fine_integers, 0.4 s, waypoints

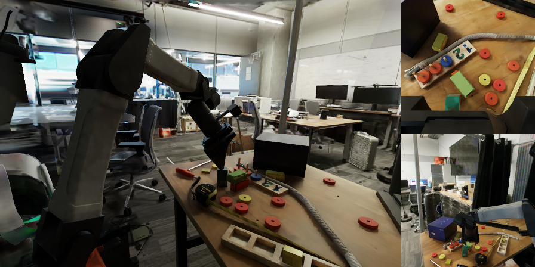R 421 66 92, 43 -42 -80, -69 -73 1, 51. Camera -2 -329 316, 64 74 -22, 76 -65 1
42071,6619,9242,25693,-10182,8553,5112

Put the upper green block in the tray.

42795,8373,9442,25838,-10169,8821,5184
